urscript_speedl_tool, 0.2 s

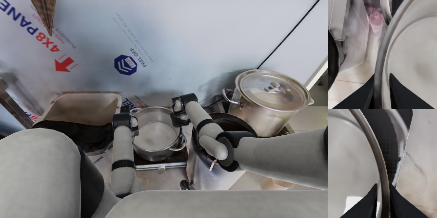R 80 652 531, -9 94 32, 96 0 27, 15. L -167 650 476, -7 88 47, 99 -1 15, 16. Base. Camera 812, 0 71 70, 100 0 0

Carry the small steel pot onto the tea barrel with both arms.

speedl(in_tool([0.000, 0.000, 0.000, 0.01, 0.00, 0.03]), a=5) # right
rq_move(255) # right
speedl(in_tool([0.000, -0.010, 0.000, 0.03, 0.00, -0.01]), a=5) # left
rq_move(255) # left
set_base([0.000, 0.000, 0.00])
